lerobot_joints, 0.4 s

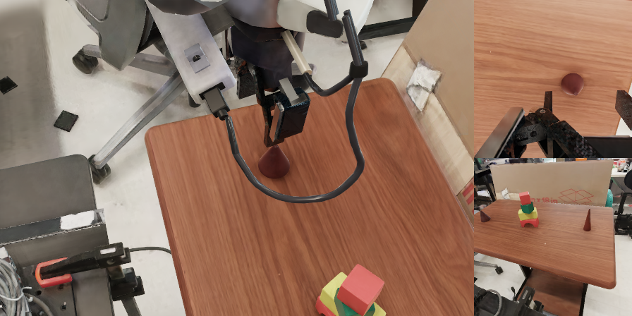R joints 10 17 11 -122 -5 138 14, 531 208 118, -2 1 -100, -19 98 1, 68. Camera 411 -208 661, 13 55 -82, 98 -22 0
{"j1.pos": 10.2, "j2.pos": 16.6, "j3.pos": 11.1, "j4.pos": -122.0, "j5.pos": -4.6, "j6.pos": 137.5, "j7.pos": 13.6, "grip.pos": 77}

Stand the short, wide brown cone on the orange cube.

{"j1.pos": 12.0, "j2.pos": 26.4, "j3.pos": 9.5, "j4.pos": -116.6, "j5.pos": -8.1, "j6.pos": 142.4, "j7.pos": 16.8, "grip.pos": 77}
